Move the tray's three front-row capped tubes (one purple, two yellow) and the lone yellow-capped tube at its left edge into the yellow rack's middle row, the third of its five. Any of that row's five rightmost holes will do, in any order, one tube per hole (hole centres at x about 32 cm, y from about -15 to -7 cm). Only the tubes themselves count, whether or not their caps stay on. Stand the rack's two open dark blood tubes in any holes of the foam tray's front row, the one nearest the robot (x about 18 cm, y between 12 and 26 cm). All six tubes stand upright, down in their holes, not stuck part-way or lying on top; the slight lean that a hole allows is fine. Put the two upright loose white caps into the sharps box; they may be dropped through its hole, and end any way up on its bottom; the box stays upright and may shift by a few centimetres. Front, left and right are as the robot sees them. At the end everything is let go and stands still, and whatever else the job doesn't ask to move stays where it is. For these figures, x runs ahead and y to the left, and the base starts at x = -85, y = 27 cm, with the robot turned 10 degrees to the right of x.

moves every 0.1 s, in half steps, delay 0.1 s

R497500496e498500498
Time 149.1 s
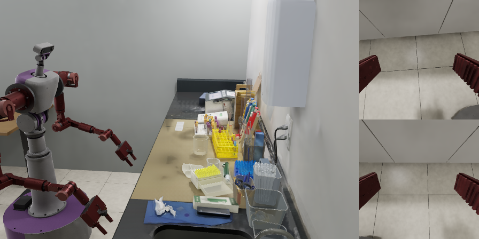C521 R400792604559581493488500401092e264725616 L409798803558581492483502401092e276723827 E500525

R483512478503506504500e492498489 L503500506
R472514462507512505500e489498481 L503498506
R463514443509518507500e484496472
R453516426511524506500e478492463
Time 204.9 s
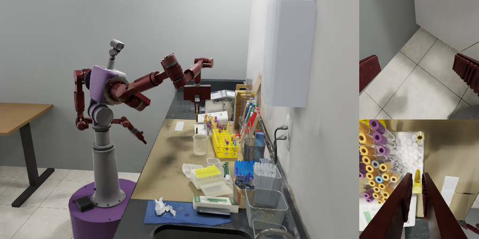C521 R524663708501600498400501502010e495589624 L418798905548581533554502416092e304723834 E458533

hold
R500500500500500500490
hold
R500500500500500500504
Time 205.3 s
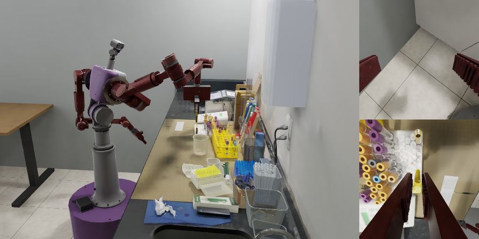C521 R524663708501600498400501503010e496590624 L418798905548581533554502416092e304723834 E458533

R502520500e504508500
R502560498500500500490e510522497
R502568498e511526495
R500536498500500500504e506514497
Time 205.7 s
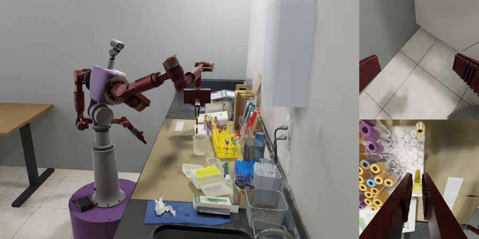C521 R525670708501600498400501503010e496592624 L418798905548581533554502416092e304723834 E458533

R500508500
R500500500500500500490
hold
R500500500500500500504
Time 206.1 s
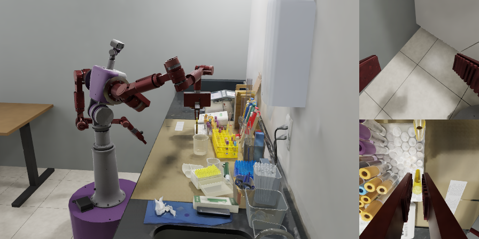C521 R525673708501600498400501503010e497593623 L418798905548581533554502416092e304723834 E458533

R498504500
R496506498500500500490
R498512498
R500516500500500500504
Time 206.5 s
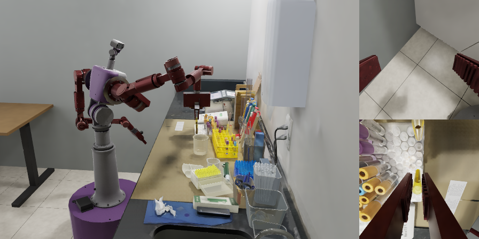C521 R524673708501600498400501503010e497593623 L418798905548581533554502416092e304723834 E458533

R500516500e496488504
R500516500500500500490e496484504
R500510500
R500508500500500500504
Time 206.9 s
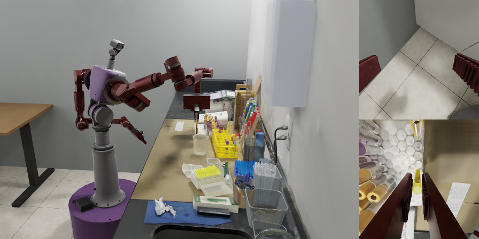C521 R524677708501600499400501504010e497592623 L418798905548581533554502416092e304723834 E458533

R500504500500500500514
R500502500500500500512
hold
hold
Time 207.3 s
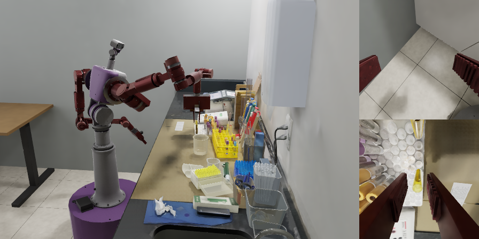C521 R524677708501600499400501503023e496592623 L418798905548581533554502416092e304723834 E458533

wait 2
R500474500
R500448500
R505442509500500500506e489464513
R512446517500500500506e493458525
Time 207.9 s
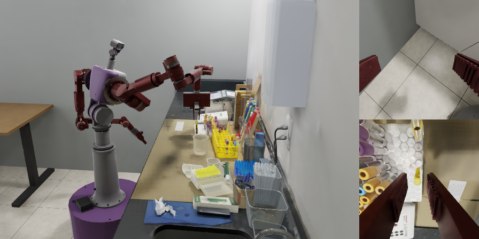C521 R524670709501600498400501503026e496589625 L418798905548581533554502416092e304723834 E458533

R529446539
R541446560
R525470539
R505494511
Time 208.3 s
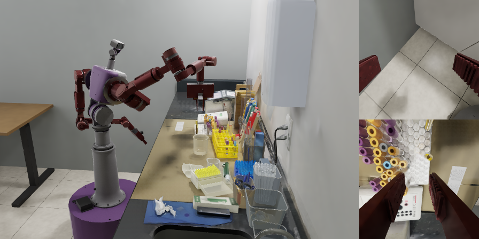C521 R530660716502600499400502504028e497582632 L418798905548581533554502416092e304723834 E458533

hold
hold
hold
R512512517500492500500e514506517
R536542550500476502500e542522546
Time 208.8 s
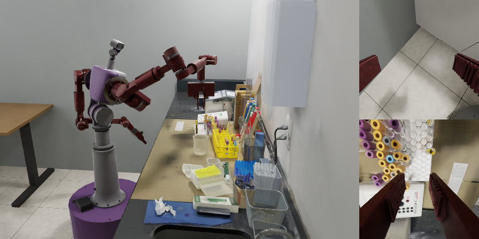C521 R531661718501600498400501501028e500583637 L418798905548581533554502416092e304723834 E458533

R551568575502466504500e560540565
R538564562502472504500e549538554
R516532528500488502500e523520523
R503508506
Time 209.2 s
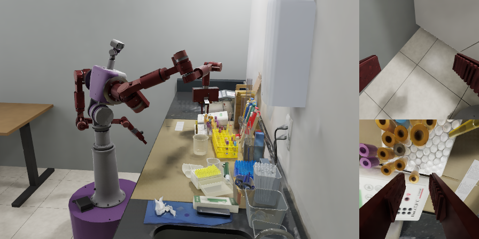C521 R538671729499600500401499483028e507588644 L418798905548581533554502416092e304723834 E458533

hold
hold
hold
R502512500
R504522498500500498500
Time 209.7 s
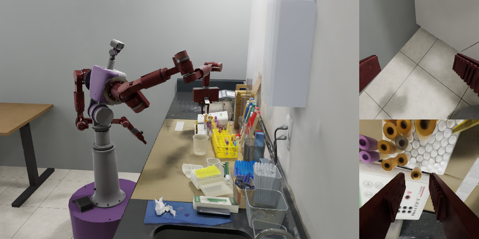C521 R539671730500600500402500482028e508589645 L418798905548581533554502416092e304723834 E458533

R504528500
R500530500
R500520500
R500508498
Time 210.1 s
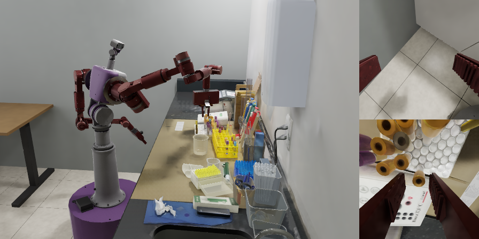C521 R540676730501600500402501482028e509590645 L418798905548581533554502416092e304723834 E458533

R500504498
R500504500500502500481
R500502500500502500481
R500500500500500500493
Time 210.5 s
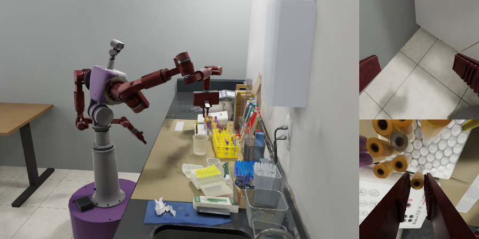C521 R540677730500600500402500483016e509590645 L418798905548581533554502416092e304723834 E458533

R500500500500500500495
R500500500500500500495
R500500500500500500495
R500472500500500500504
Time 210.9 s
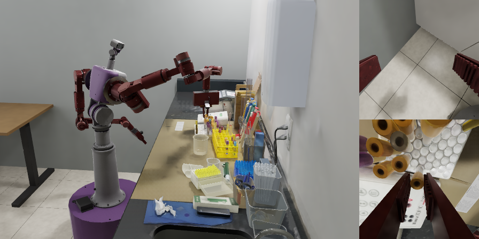C521 R540677730500600500402500483015e509590645 L418798905548581533554502416092e304723834 E458533

R500446500
R500420500
R500404500
R492400487
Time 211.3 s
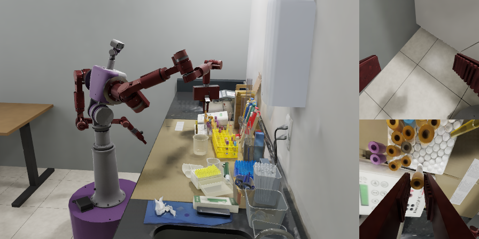C521 R540665729500600499401500483015e507587645 L418798905548581533554502416092e304723834 E458533

R483404472
R472426453
R465446442
R462452436
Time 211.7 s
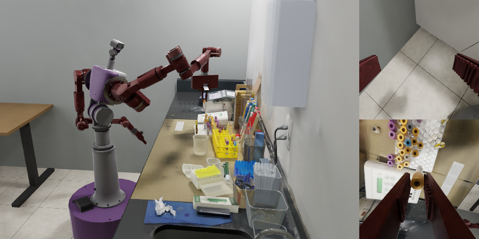C521 R536647722501600500401501483015e502583640 L418798905548581533554502416092e304723834 E458533

R462450436
R480472464
R495494491
hold
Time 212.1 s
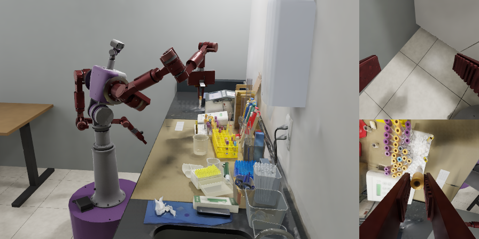C521 R530640712501600500401501483015e496584630 L418798905548581533554502416092e304723834 E458533

hold
hold
R514498486e497506490
R552496447502504496500e490520471
R592498396503510490500e481538444
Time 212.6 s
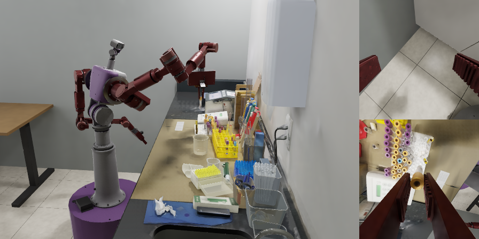C521 R532640709501600500401501483015e495585628 L418798905548581533554502416092e304723834 E458533

R613506346501514490500e473556427
R609520310499516494500e467566421
R587536295498518498500e465572423
R558548304496516502500e466572435
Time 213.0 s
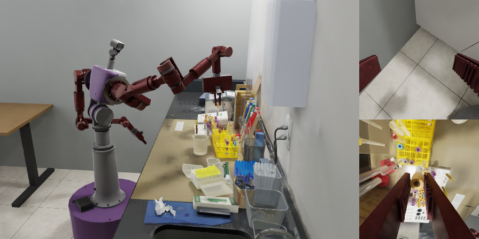C521 R554643676507600499401507491015e491596615 L418798905548581533554502416092e304723834 E458533

R532550341496512504500e472560451
R513536404498508504500e483538472
R502514464e493514489
R499502494
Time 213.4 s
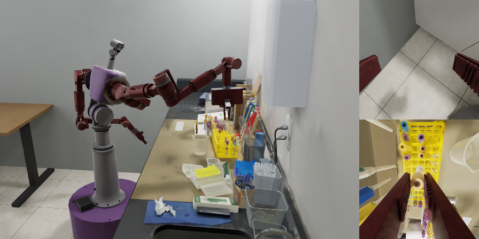C521 R561651647505600497400505500015e485607606 L419798905548581533554502416092e304723834 E458533

hold
hold
hold
R500524500e500512496
R500566502e494530487
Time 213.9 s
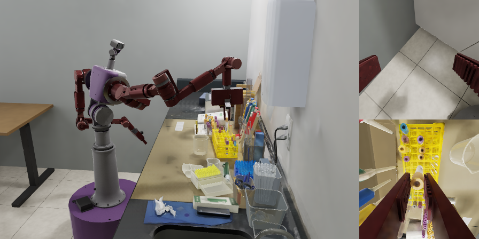C521 R560652647505600497400505500015e485607605 L419798905548581533554502416092e304723834 E458533

R498576502e492534485
R498540500e497518492
R500510500
hold
